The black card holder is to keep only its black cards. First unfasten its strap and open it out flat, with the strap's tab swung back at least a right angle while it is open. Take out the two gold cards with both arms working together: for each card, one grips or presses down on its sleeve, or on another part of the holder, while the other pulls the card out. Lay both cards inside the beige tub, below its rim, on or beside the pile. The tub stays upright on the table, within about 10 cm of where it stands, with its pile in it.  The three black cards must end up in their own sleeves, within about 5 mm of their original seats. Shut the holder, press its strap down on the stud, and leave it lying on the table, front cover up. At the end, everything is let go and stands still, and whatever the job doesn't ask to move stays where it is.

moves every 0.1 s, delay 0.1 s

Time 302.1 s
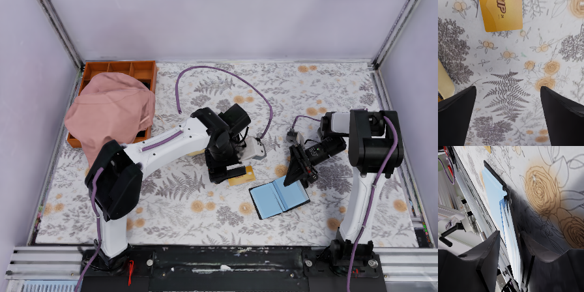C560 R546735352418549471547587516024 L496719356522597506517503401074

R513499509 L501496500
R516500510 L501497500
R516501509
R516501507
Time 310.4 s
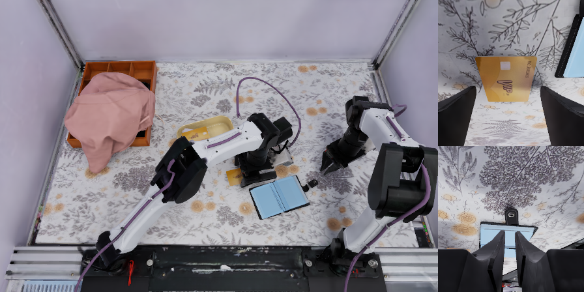C560 R578726358493600494552499415013 L514739361497600502524502403074

L501506501
L501505501
L501505501
L501505501
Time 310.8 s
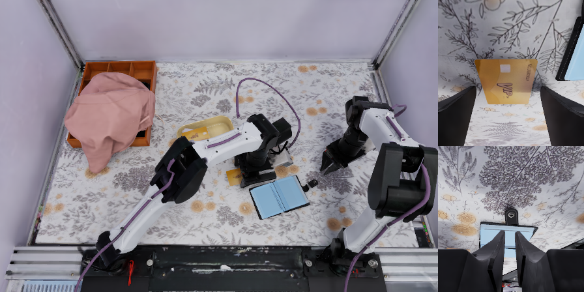C560 R578726358493600494552498415013 L514740361497600502524503403074

L501505501
L501505501501500499493
L501505501501500499493
L501504501500500499495
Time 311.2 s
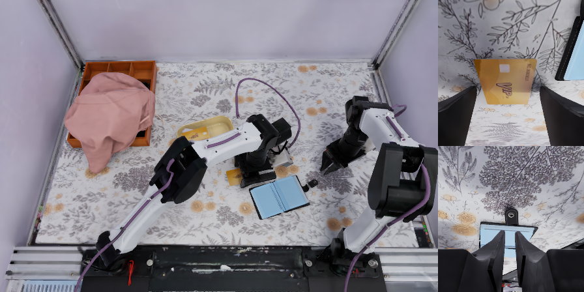C560 R578726358493600494552498415013 L514740361498600502524502403070

L501504501
L501504501
L501504501
L501504501500500500493
L501504501500500500493
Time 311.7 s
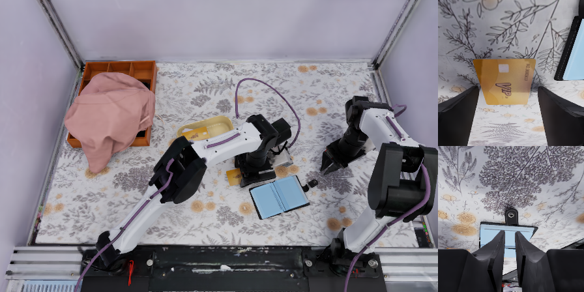C560 R578726358493600494552498415013 L514740361499600502524502403066

L501504501500500500494
L500504501
L500504501
L500504501
L500504501500500501493
L500504501500500501493
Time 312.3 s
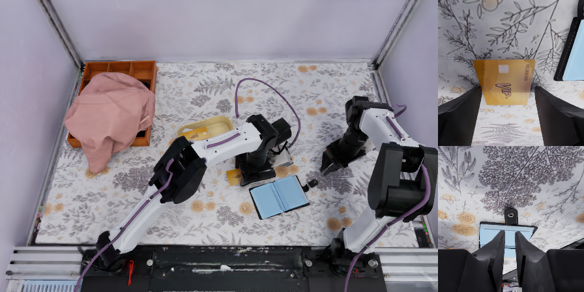C560 R578726358492599493552498415013 L515740361499600502524502403059

L500504501500500501494
L500504501
L500504501
L499504501
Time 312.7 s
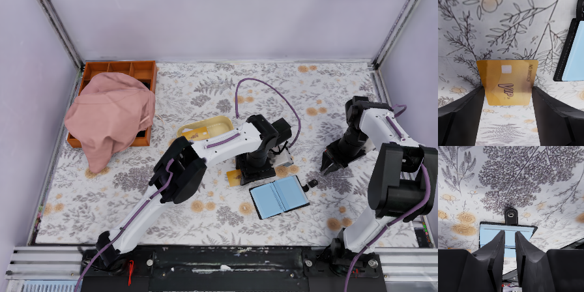C560 R578726358492599493552498415013 L515740361499600502524502403054

L500504501500500501493
L500504501500500501493
L500504501500500501493
L500504501500500501504
L500504501
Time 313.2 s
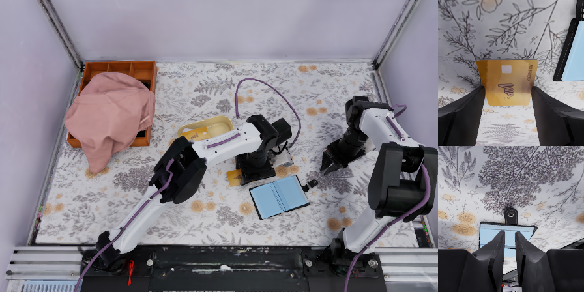C560 R578726358492599493552498415013 L515740361499600502524502403053

L500503501
L500503501
L500503501
L500503501
L500503500
L500503500
L500503500
L500503501
L500503501
L500503501
L500503501
L500504501
L500504501
L500503500
L500504500
L500503500
L500504501
L500504501
L500504501
L500502500
L500500501
L500499501
L500498501
L500496500
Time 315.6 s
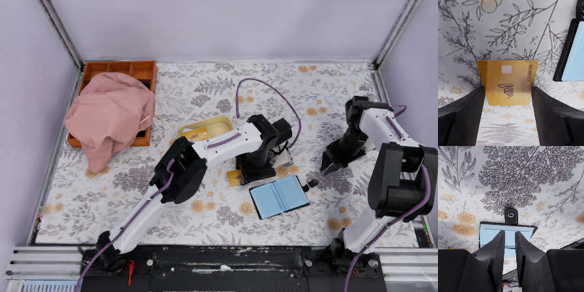C560 R578726358492599493552498415013 L515740361499600502524502403053

L500495500
L500492500
L500489500
L500486500
L499484499
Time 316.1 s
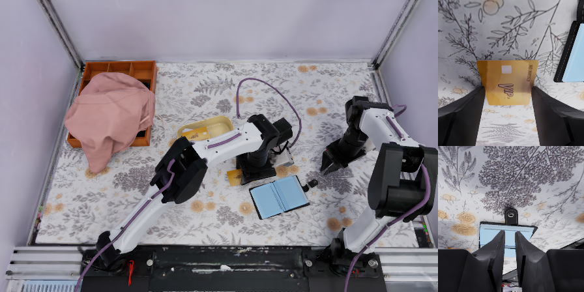C560 R578726358492599493552498415013 L515740362499600502524503403053

L498481498
L498478497
L498479497
L498480496
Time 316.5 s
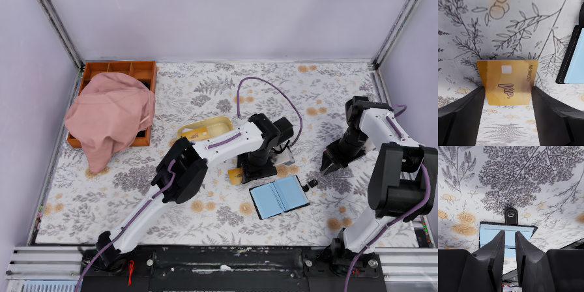C560 R578726358492599493552498415013 L516739363499600504524504403053

L496483495
L495483495
L496484495
L496484495
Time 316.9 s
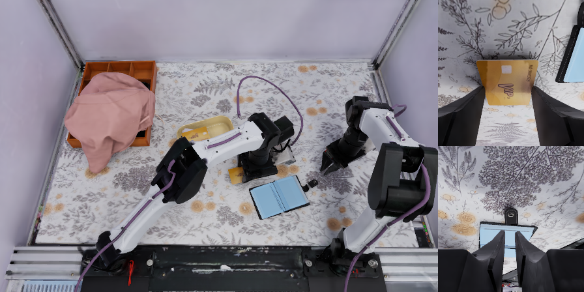C560 R578726358492599493552498415013 L516739363499600504524504403053

L497485495
L498487496
L499489497
L500490499
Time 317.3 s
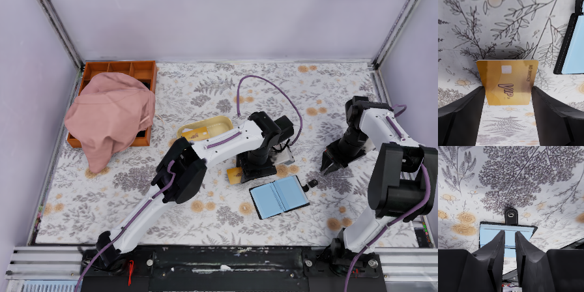C560 R578726358492599493552498415013 L514737362497600502524503403053

L502491501
L503491501502500497500
L503491501502500497500
L503492501501500497500
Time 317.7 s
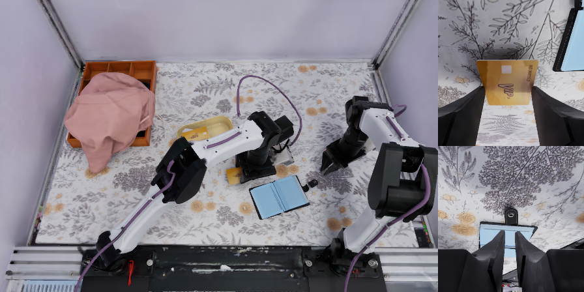C560 R578726358492599493552498415013 L514736362497600503524503403053

L502496501
L501503500
L500506499
L500506499
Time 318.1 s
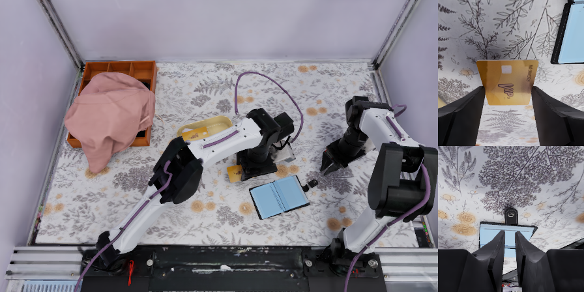C560 R578726358492599493552498415013 L515733362499600504524504403053

L499506499
L498506499
L498506499
L498506499
L498505499
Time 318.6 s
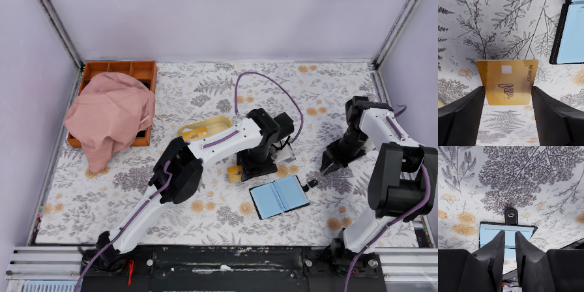C560 R578726358492599493552498415013 L515733361499600503524503403053

L498505500
L499504500
L499504500
L499503501
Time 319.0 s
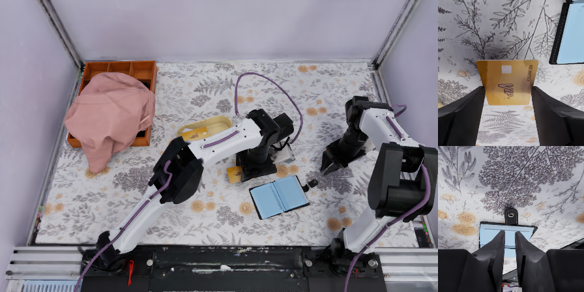C560 R578726358492599493552498415013 L515734361499600503524503403053

L500503500
L499502500
L499502500
L499502500
L500502500
L499502500
L499502500
L500502500
L500502500
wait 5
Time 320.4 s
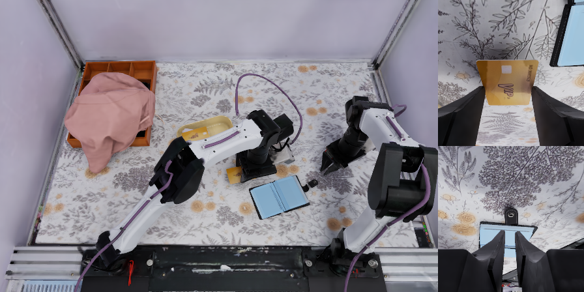C560 R578726358492599493552498415013 L515735361498600502524503403053

L494492502501499498500
L487485504502499495500
L480479505503499493500
L479465509505499489500
L484455516507500486500
L487456520508500485500
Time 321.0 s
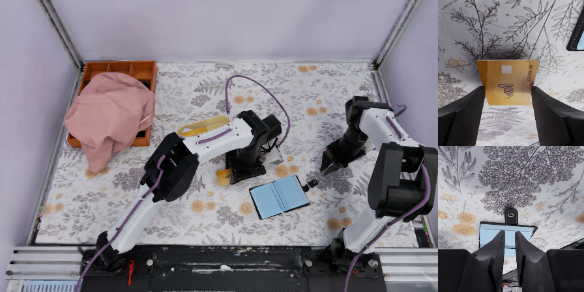C560 R578726358492599493552498415013 L506735361497600500528501404053

L482467523506501489500
L476477525504501493500
L473481526503501495500
L471481527503501495500
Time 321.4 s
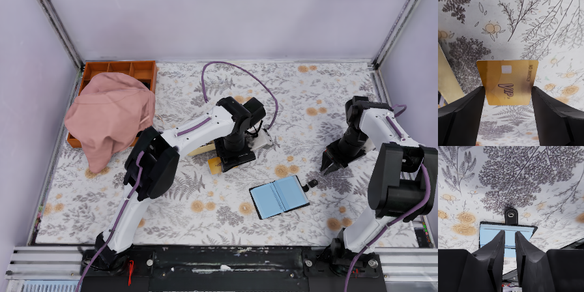C560 R578726358492599493552498415013 L498729370505600503531502405053

L473480527503501495500
L475478527504502495500
L479479529504502496500
L482479531504503497500
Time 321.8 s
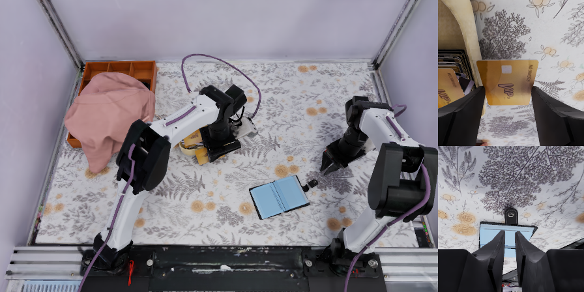C560 R578726358492599493552498415013 L489729377506600503533500406053

L490479525504503497500
L491486524503503499500
L490496518
L490501516499502502500
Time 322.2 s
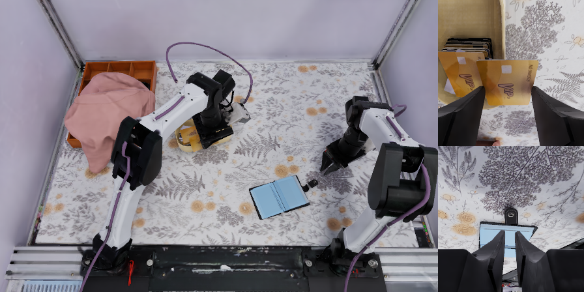C560 R578726358492599493552498415013 L485724386509599507534504406053

L492499512
L492496511
L495494510
L496494510
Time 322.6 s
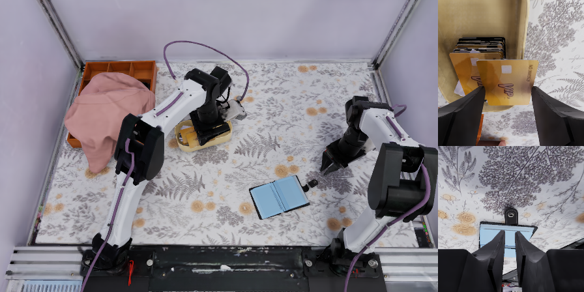C560 R578726358492599493552498415013 L482725390508600506534503406053

L495495510
L494496509500501501500
L494496509
L495496509
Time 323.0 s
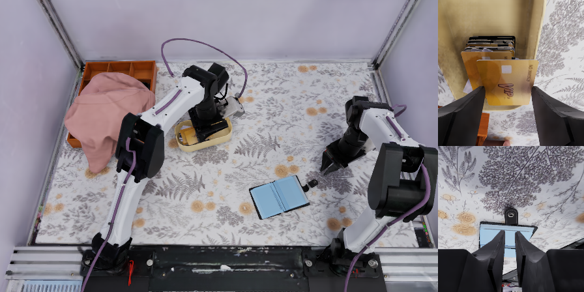C560 R578726358492599493552498415013 L481725393508600506534503406053

L496495506
L497495504
L499494502
L500494501
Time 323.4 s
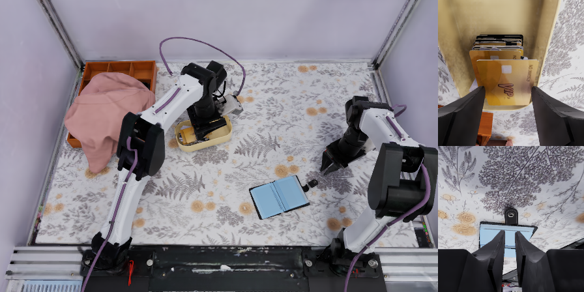C560 R578726358492599493552498415013 L480726394508600505534502406053

L500495501
L500495501
L500496502
L500496502
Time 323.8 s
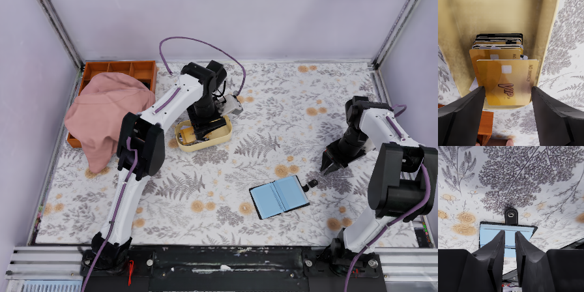C560 R578726358492599493552498415013 L480725394508600505533503406053

L500498501
hold
hold
hold
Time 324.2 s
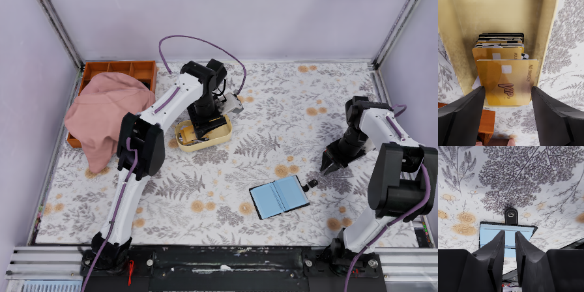C560 R578726358492599493552498415013 L480724395508599506533503406053

L497503503499500503500
L494504506498501504500
L493507508498501505500
L490508506498501505500
L491508502498501504500
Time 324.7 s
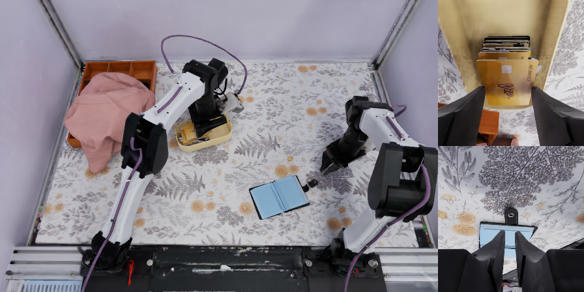C560 R578726358492599493552498415013 L479726397505600505532503405053

L494507501
L497505501
L498507500
L498510500
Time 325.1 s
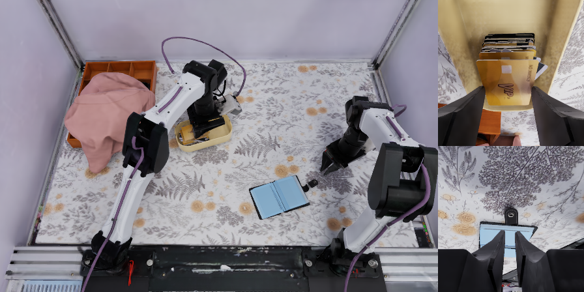C560 R578726358492599493552498415013 L478727397503600504531502405053

L498511499
L498508500
L499505501
L499504501
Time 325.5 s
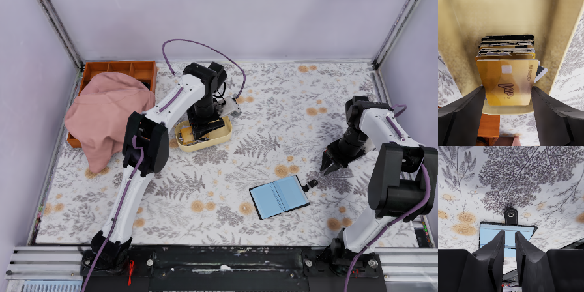C560 R578726358492599493552498415013 L477729397502600502531502405053

L499503500
L499503500
L499503500
L499502500
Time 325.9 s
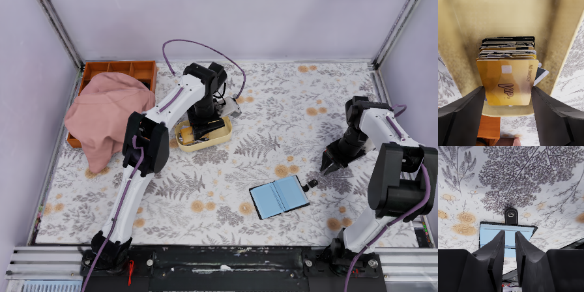C560 R578726358492599493552498415013 L477730397502600502531502405053

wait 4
L500498501
L500498501
L500498501
L500498500
L500498501501500500514
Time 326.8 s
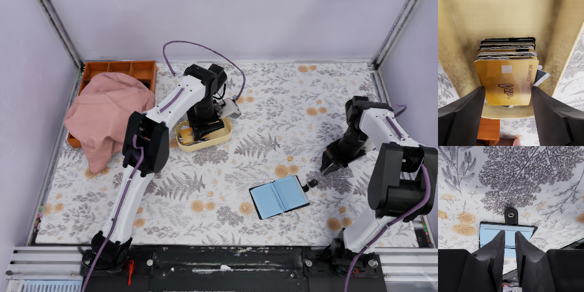C560 R578726358492599493552498415013 L477731397502600502531502405053

L500498500501500500509
L501497501501500500507
L500497500
L500496500
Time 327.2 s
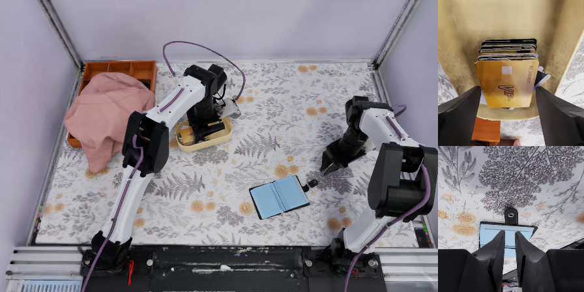C560 R578726358492599493552498415013 L477731397502600503531502405063

L500496500
L500496499
L500496500
L500496500
L500487500500500498500
L501477500501500496500
L504470496502503493500
L508465491504506490500
L516467479506512488495
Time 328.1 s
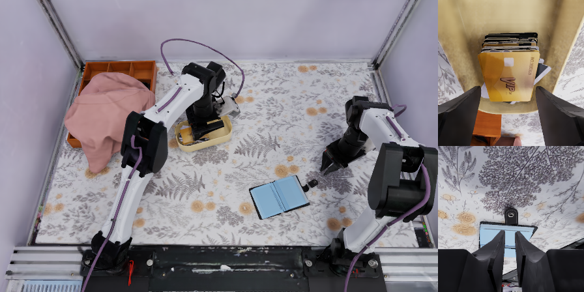C560 R578726358492599493552498415013 L477727397503600504530503405063

L523475469507517486495
L530484467508522485493
L539488469509524484500
L541491472510525483494
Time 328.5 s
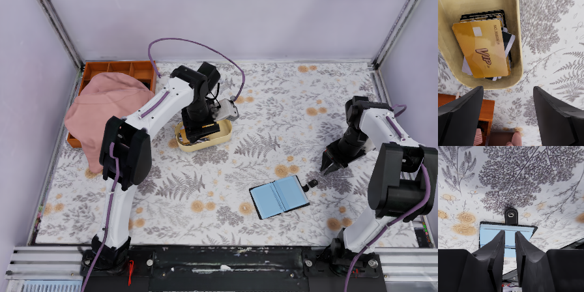C560 R578726358492599493552498415013 L479717385514599509516507401055

L540492473511525483500
L537494472512524484500
L537494473514524484500
L538498472516523485500
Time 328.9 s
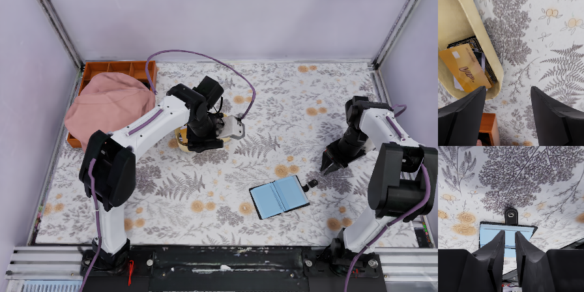C560 R578726358492599493552498415013 L485714374528595514496516401052

L538501472517522486500
L538504473518521487500
L538505475519521487500
L537504476520520487500
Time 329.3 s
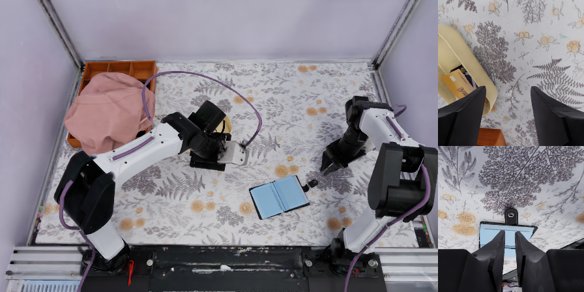C560 R578726358492599493552498415013 L492715362541589520478531408052

L535504477521519487500
L535502478522518487500
L535501478523518486500
R497503498 L535500478523518486500
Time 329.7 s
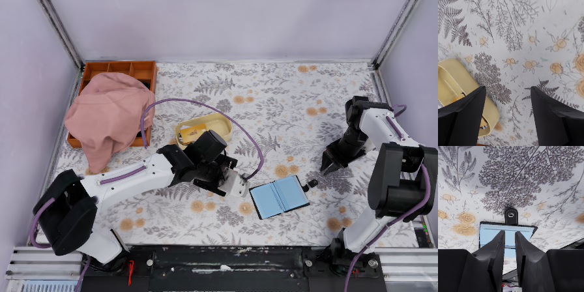C560 R578726358492599493552498415013 L497718352551582525466546418052

R494506497 L535499478522517486500
R492509495 L535498478522517486500
R490512494 L535497477522517486500
R490513493 L534498477522517486500
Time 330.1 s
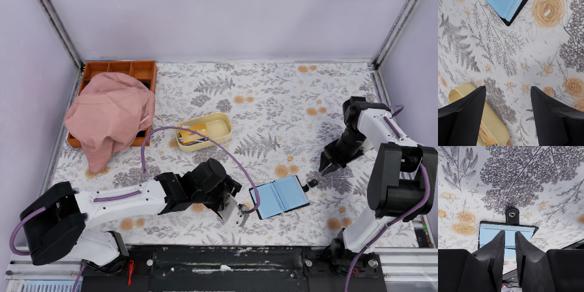C560 R576727358493599493554498416013 L504721343563572528457563435052

R491512494 L533497479522516486500
R493509496 L528493488517512487500
R496505498501503500500 L528493492517510488500
R498502500501503500500 L527496495517508489500
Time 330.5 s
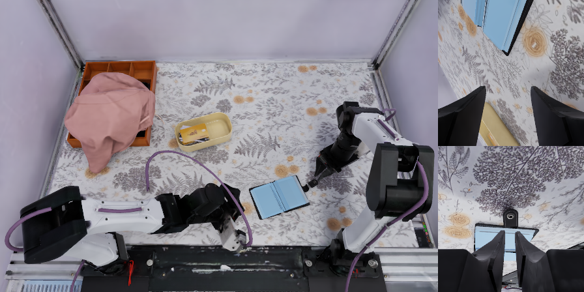C560 R574730356493599492554497416013 L510722334573562528453576454052

L524502493516508491500
L518506493512506494500
L516503497511505494500
R500501498 L517500499510504493500
